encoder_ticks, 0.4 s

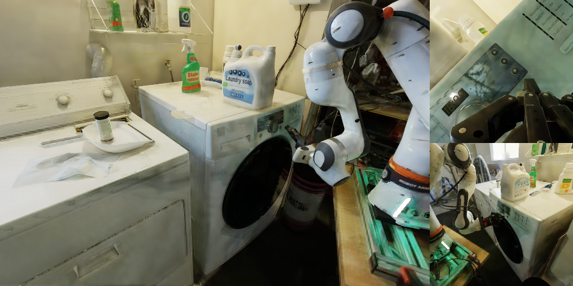R joints -7 41 -2 -159 -139 63 62, 385 -256 -87, 68 -71 19, -39 -56 -73, 0. Camera 332 720 312, 35 -80 -48, -91 -42 4
1965,2516,2023,240,467,2769,2758,0

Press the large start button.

1956,2501,2008,276,448,2827,2748,0
